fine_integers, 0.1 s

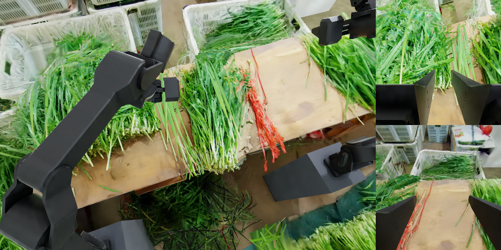R 349 -408 277, 76 -1 -65, -1 -100 0, 86. L 360 153 189, 50 6 -86, -15 -98 -15, 25. Camera 19 134 656, 40 -14 -91, -32 -95 0
34927,-40823,27652,28489,-211,13106,8600,36035,15311,18880,-29140,2756,-7797,2504

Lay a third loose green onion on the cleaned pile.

34935,-40830,27679,28488,-209,13105,8600,39016,20621,19023,-28138,3021,-7527,2720
